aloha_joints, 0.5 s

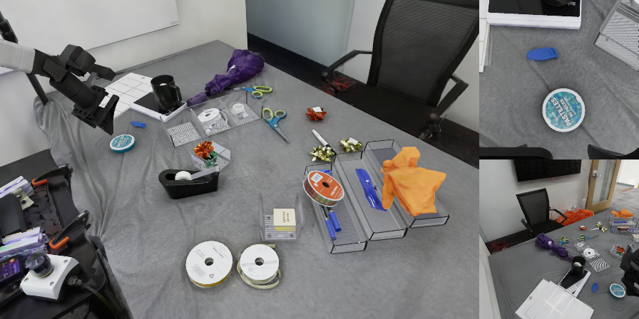R joints 23 100 62 -25 0 1, 340 143 96, 42 17 -89, 38 -92 0, 74. Camera 265 -733 624, 40 63 -67, 81 -58 -6
[0.399, 1.750, 1.087, -0.435, 0.002, 0.009, 1.00]

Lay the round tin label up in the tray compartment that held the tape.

[0.386, 1.723, 1.063, -0.482, -0.001, 0.003, 1.00]
